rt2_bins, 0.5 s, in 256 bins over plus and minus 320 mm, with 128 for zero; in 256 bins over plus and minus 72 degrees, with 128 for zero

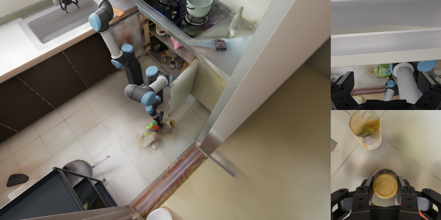R -168 -492 -260, 21 -28 -94, -80 -61 0, 31. L -247 527 496, 5 -46 -89, 100 -4 8, 85. Camera -623 -1073 1486, 30 33 -89, 75 -66 0

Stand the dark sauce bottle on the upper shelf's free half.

0 135 121 157 120 130 164 255 128 128 128 128 128 128 0
